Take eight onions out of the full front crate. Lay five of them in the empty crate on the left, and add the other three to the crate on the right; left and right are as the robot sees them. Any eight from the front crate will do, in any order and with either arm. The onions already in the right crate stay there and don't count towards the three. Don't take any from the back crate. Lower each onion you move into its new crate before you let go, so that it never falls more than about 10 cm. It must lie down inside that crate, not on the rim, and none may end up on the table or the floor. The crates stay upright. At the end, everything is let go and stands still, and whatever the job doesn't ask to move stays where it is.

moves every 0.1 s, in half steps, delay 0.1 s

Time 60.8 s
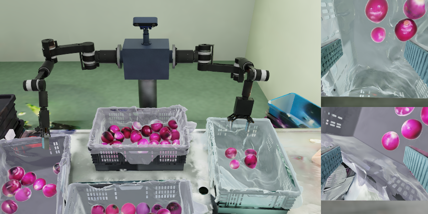C534 R345763530506580441451554568083 L611766576493599485600506496082 E500539

L380494538504498504500
L380498538
L382500536502498502500
L382502536502498504500
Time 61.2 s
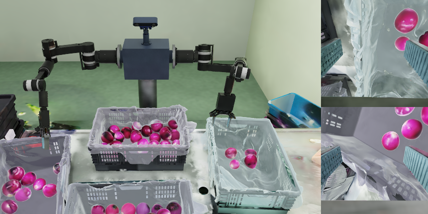C534 R345763530506580441451554568083 L585764584491599488600509498082 E500539

L382502536502498504500
L380500538504500502500
L378500538504500502500
L380500536
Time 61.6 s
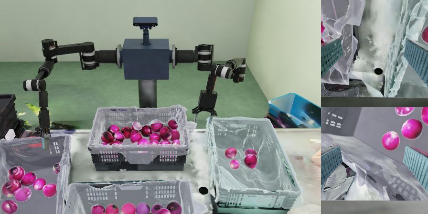C534 R345763530506580441451554568083 L559764592488599490599512500082 E500539

L380500536502500502500
L380502538504498504500
L380502538
L380500538502500502500
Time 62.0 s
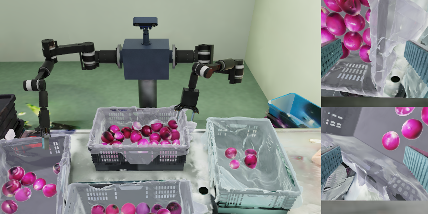C534 R345763530506580441451554568083 L533764600485599493599515502082 E500539

L378500538502500504500
L380504536
L378508538502500502500
L380516536
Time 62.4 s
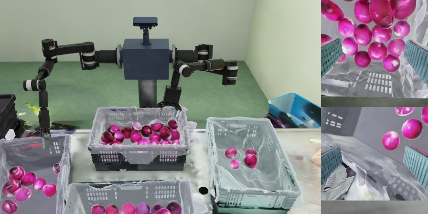C534 R345763530506580441451554568083 L506765608483598494598518502082 E500539

L380524536502498502500
L384540534
L390554532502500502500
L406572524
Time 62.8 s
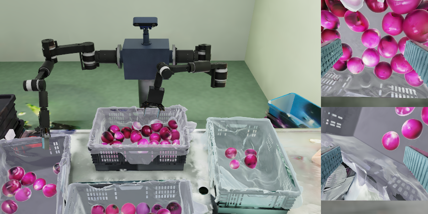C534 R345763530506580441451554568083 L481771615480598496598520503082 E500539

L422590518
L452580510
L474568506
L490536500
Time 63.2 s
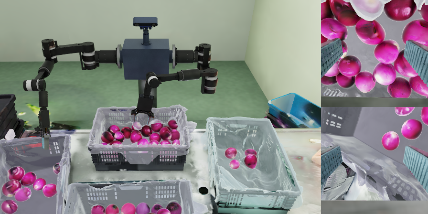C534 R345763530506580441451554568083 L466788618480598497598520503082 E500539

L498508500
hold
hold
L490524496504486500500
L478548494508476500500
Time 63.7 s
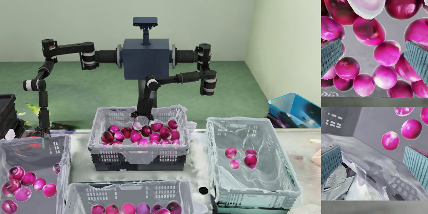C534 R345763530506580441451554568083 L465792618480598497598520505082 E500539

L476564498510474498500
L476570500510472498500
L482558502504484500500
L490544502
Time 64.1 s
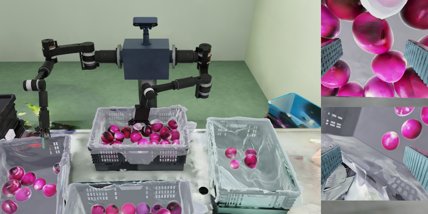C534 R345763530506580441451554568083 L461804617481598500595519525082 E500539

L492540500
L492538500
L494534502
L494534500
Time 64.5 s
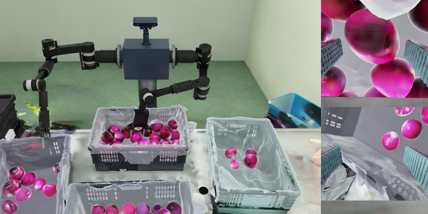C534 R345763530506580441451554568083 L459813617481598500595519525082 E500539

L496520500
L498506500
L500502500500500500478
L500500500500500500478
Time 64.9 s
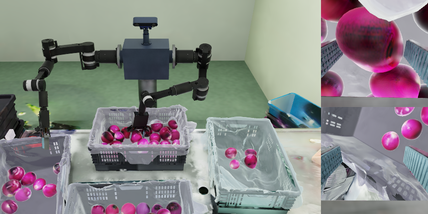C534 R345763530506580441451554568083 L458817617481598500595519525080 E500539

L500500498500500500482
L500500498500500500482
L500500500500500500482
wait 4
L502478500
L504458500
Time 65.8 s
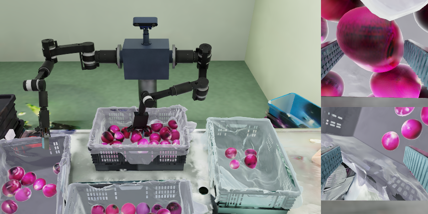C534 R345763530506580441451554568083 L458816617481598500595519525079 E500539

L506430500
L508410498
L512390498498498498490
L516374498
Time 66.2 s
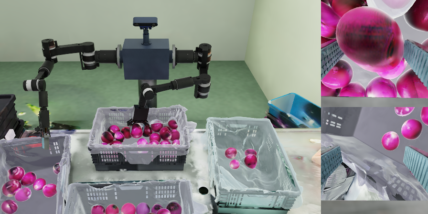C534 R345763530506580441451554568083 L459800617481598500595519525079 E500539

L526372490496498498490
L536376484
L554386476496498498490
L570392468496496496490
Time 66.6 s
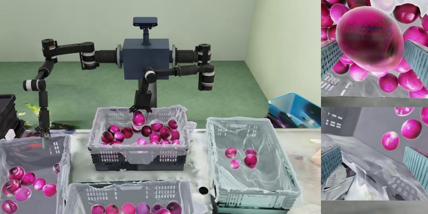C534 R345763530506580441451554568083 L466773615482598497595518526079 E500539

L588414460496496496490
L600432454494496496490
L610452446494494496490
L614468444496494498490
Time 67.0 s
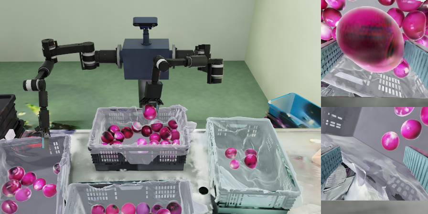C534 R345763530506580441451554568083 L486756606486599493595515528079 E500539

L616484444496494498490
L618494444494494496490
L620498442494494496490
L620498442494494496490
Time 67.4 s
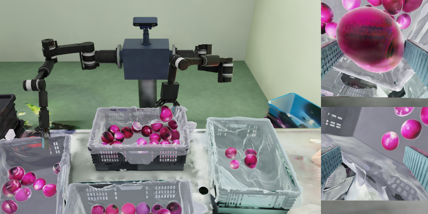C534 R345763530506580441451554568083 L511752594489599489594514530079 E500539

L622498442494492496490
L618500444494494496490
L618500444494494496490
L620500444496492498490
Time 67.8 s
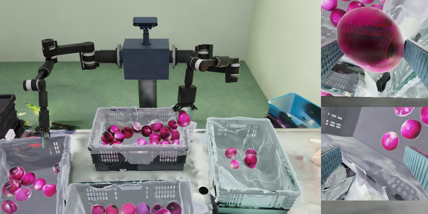C534 R345763530506580441451554568083 L536752582492598484594513533079 E500539

L620500444496494498490
L618498444494494496490
L618498444494494496490
L618500444494494498490
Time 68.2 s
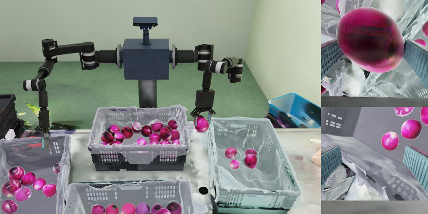C534 R345763530506580441451554568083 L562753570496598480593511536079 E500539

L620508444494494498490
L616514444494494496490
L610530442494494496490
L604546442496494498490
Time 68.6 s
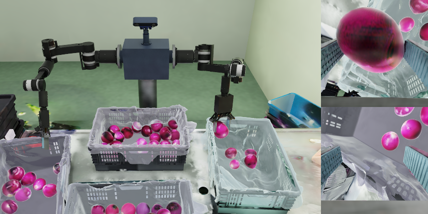C534 R345763530506580441451554568083 L587754557499597475592511538079 E500539

L592570448496494498490
L580588450496496498490
L560606458496496498490
L546618464496496498490
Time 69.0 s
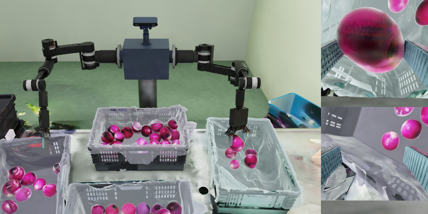C534 R345763530506580441451554568083 L608770545502596471590510542079 E500539

L526626472498498498490
L512628476498498498490
L506616482
L500602488
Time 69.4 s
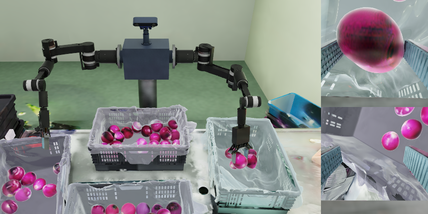C534 R345763530506580441451554568083 L613797539504595469590510543079 E500539

L500574490
L498552494
L498542494
L498542494
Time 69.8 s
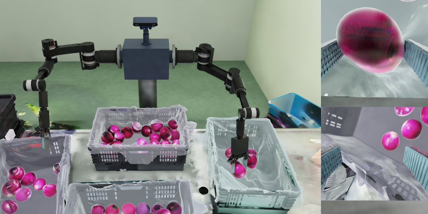C534 R345763530506580441451554568083 L614812537505595470590509543079 E500539

L498524496
L498506498
hold
hold
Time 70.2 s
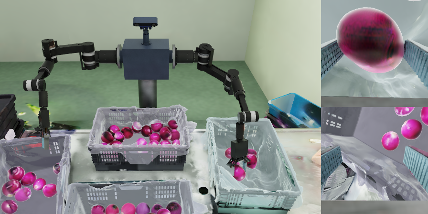C534 R345763530506580441451554568083 L614816537505595470590509543079 E500539

hold
L500498500498500500514
L498498500498500502506
L498500500500500502505
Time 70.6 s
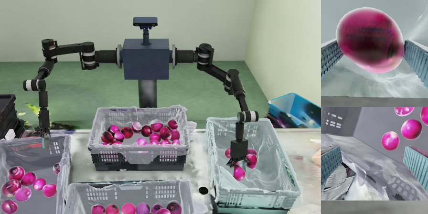C534 R345763530506580441451554568083 L613816536504595469590510543079 E500539

hold
L498482506
L498464510
L500448514
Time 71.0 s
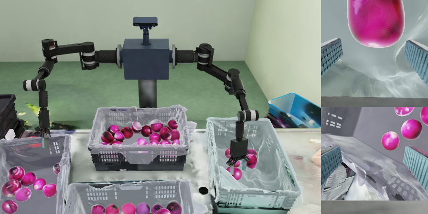C534 R345763530506580441451554568083 L613813537504595469590511543082 E500539

L500438518
L500416518
L500398518
L500388518
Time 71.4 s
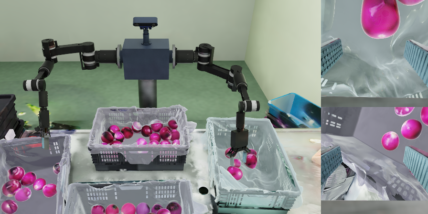C534 R345763530506580441451554568083 L612798541503595469590511543082 E500539

L500386518
L500390516
L498396516
L498416512
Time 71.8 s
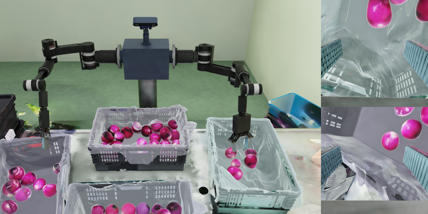C534 R345763530506580441451554568083 L612774544504595469590510543082 E500539

L498438508
L498468504
L500492502
hold
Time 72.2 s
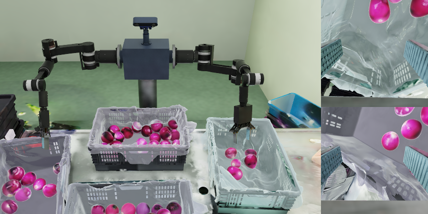C534 R345763530506580441451554568083 L612762546504595468590510543082 E500539

hold
hold
hold
hold
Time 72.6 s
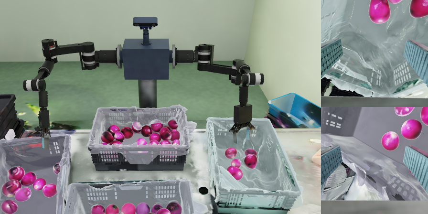C534 R345763530506580441451554568083 L612762546504595468590511543082 E500539

hold
hold
hold
hold
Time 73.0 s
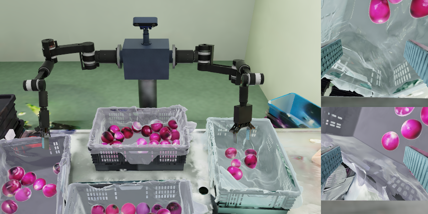C534 R345763530506580441451554568083 L612762546504595468590511543082 E500539

hold
hold
hold
hold
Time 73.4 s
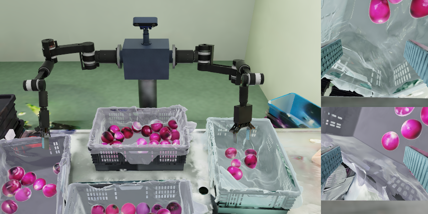C534 R345763530506580441451554568083 L612762546504595468590511543082 E500539

done
